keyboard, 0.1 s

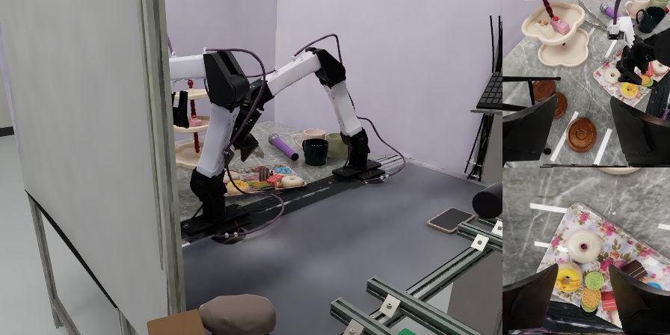R -61 493 1345, -44 82 38, 67 1 75, 85. L -233 338 1266, 36 35 86, 92 2 -39, 85. Camera 583, 0 36 93, 100 0 0

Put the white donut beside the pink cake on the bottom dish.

-
